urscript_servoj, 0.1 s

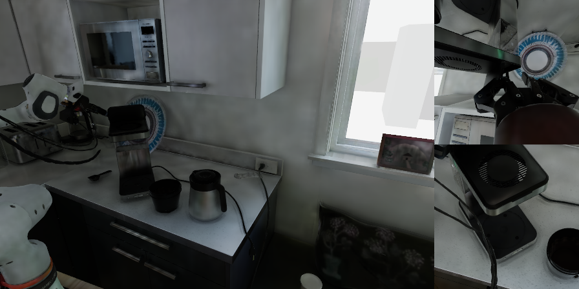R joints -68 -68 74 -118 50 142 15, 620 236 377, 77 -27 -58, 33 94 0, 41. Camera -311 -723 696, 86 35 -37, 37 -93 -2
servoj([-1.1870, -1.1812, 1.2869, -2.0539, 0.8774, 2.4734, 0.2597])
rq_move(136)

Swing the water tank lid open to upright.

servoj([-1.1420, -1.2241, 1.2595, -2.0457, 0.8608, 2.4190, 0.3094])
rq_move(137)
